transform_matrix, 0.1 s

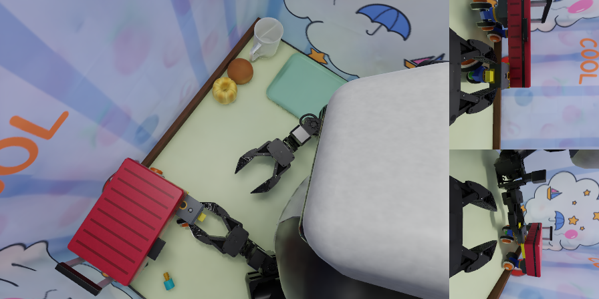R 189 2 99, 28 95 -17, 96 -28 0, 69. L 256 155 104, 100 3 6, 3 -100 -2, 52. Camera 200 85 871, 12 -17 -98, -82 -58 0
right matrix: 0.049 0.959 0.278 0.189 0.159 -0.282 0.946 0.002 0.986 -0.003 -0.167 0.099; gripper: 0.069
left matrix: -0.064 0.027 0.998 0.256 -0.021 -0.999 0.026 0.155 0.998 -0.019 0.065 0.104; gripper: 0.052

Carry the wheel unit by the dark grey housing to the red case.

right matrix: 0.048 0.959 0.278 0.189 0.159 -0.282 0.946 0.002 0.986 -0.002 -0.166 0.099; gripper: 0.070
left matrix: -0.064 0.040 0.997 0.261 -0.016 -0.999 0.039 0.156 0.998 -0.013 0.064 0.104; gripper: 0.038
